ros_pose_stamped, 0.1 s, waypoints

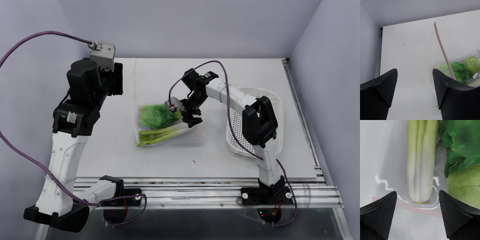R 314 16 94, -24 51 -83, 91 40 -2, 65. L 296 270 409, 95 -4 -31, -8 -99 -13, 55. Camera -196 51 972, 50 -1 -86, -1 -100 0
right_pose: {position: {x: 0.3139, y: 0.0165, z: 0.0942}, orientation: {x: -0.524, y: -0.799, z: -0.152, w: 0.253}}
right_gripper: {position: 0.0647}
left_pose: {position: {x: 0.2964, y: 0.2702, z: 0.4086}, orientation: {x: -0.806, y: 0.070, z: -0.587, w: 0.029}}
left_gripper: {position: 0.0552}

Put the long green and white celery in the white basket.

right_pose: {position: {x: 0.3139, y: 0.0175, z: 0.0955}, orientation: {x: -0.526, y: -0.797, z: -0.155, w: 0.254}}
right_gripper: {position: 0.0645}
left_pose: {position: {x: 0.2972, y: 0.2653, z: 0.4115}, orientation: {x: -0.801, y: 0.090, z: -0.592, w: 0.020}}
left_gripper: {position: 0.0560}
